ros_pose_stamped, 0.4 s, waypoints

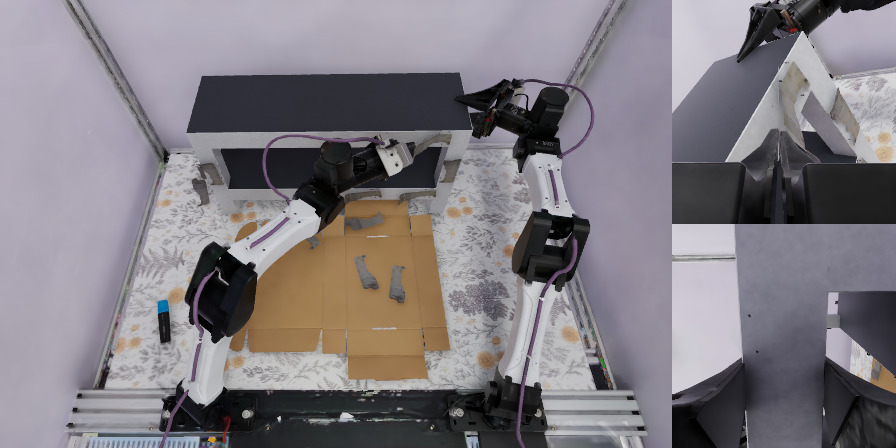R 614 -262 305, 59 81 1, 0 1 -100, 50. L 473 -132 331, 41 -90 10, -74 -40 -55, 2. Camera -113 9 977, 52 2 -85, 0 -100 -2
right_pose: {position: {x: 0.6140, y: -0.2616, z: 0.3050}, orientation: {x: -0.670, y: 0.217, z: -0.219, w: 0.675}}
right_gripper: {position: 0.0500}
left_pose: {position: {x: 0.4726, y: -0.1318, z: 0.3308}, orientation: {x: 0.436, y: -0.510, z: 0.713, w: 0.204}}
left_gripper: {position: 0.0017}

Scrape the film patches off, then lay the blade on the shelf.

right_pose: {position: {x: 0.6132, y: -0.2609, z: 0.3010}, orientation: {x: -0.673, y: 0.214, z: -0.213, w: 0.675}}
right_gripper: {position: 0.0083}
left_pose: {position: {x: 0.4689, y: -0.1338, z: 0.3190}, orientation: {x: 0.446, y: -0.519, z: 0.698, w: 0.210}}
left_gripper: {position: 0.0000}
